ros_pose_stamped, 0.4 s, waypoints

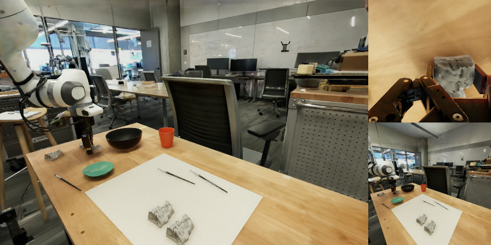R 503 344 26, 1 1 -100, 45 89 1, 50. Camera 240 -468 387, 70 64 -31, 67 -74 -2
pose: {position: {x: 0.5028, y: 0.3443, z: 0.0258}, orientation: {x: 0.229, y: 0.973, z: 0.005, w: 0.004}}
gripper: {position: 0.0496}

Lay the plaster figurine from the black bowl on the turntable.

pose: {position: {x: 0.4961, y: 0.3416, z: 0.0679}, orientation: {x: 0.225, y: 0.974, z: -0.002, w: 0.000}}
gripper: {position: 0.0093}
